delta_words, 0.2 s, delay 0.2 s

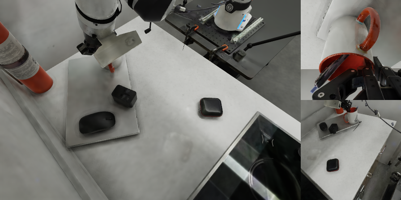R -183 425 420, -29 90 32, -74 0 -67, 7. Camera 530, 0 88 47, 100 0 0

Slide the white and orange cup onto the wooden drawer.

R right 19 up 30 away 8 ccw 2 close 7
